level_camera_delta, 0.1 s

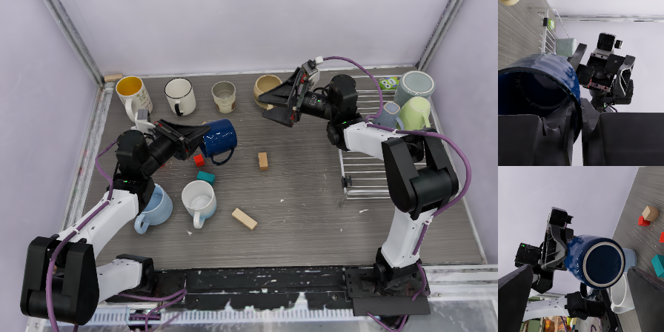R 11 692 573, -93 0 36, 9 96 25, 89. L -144 699 507, 58 12 80, 11 -99 7, 7. Camera 942, -4 87 50, 100 5 0

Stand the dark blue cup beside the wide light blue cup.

R515500515501504498500 L473483480501509514493
